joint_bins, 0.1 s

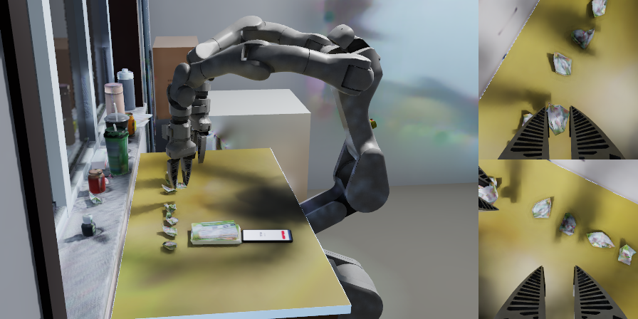R joints 42 -44 -124 -92 138 -63 -31, 504 -191 101, 8 5 -100, 46 -89 0, 54. L joints -36 -1 130 -55 -98 60 -28, 570 5 75, 4 -9 -100, -85 -53 1, 39. Camera 531 1788 811, -9 -93 -34, -100 10 0

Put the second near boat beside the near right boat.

128 128 128 128 128 128 128 119 135 121 132 143 135 123 117 79
